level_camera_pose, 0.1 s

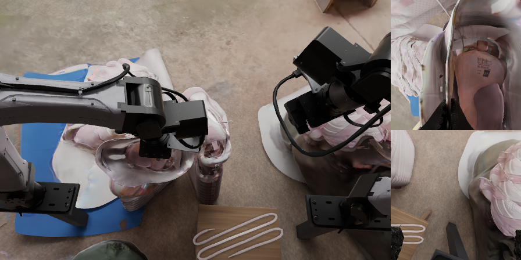R 250 519 316, 2 94 34, 91 -16 39, 93. L -86 616 295, -5 95 32, -7 32 -95, 5. Camera 1085, 0 89 46, 100 0 0
R562630329502594534591484539093 L478654324495595532493532405005

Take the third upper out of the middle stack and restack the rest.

R562630329502594534591484539094 L478654324500595530493530405000
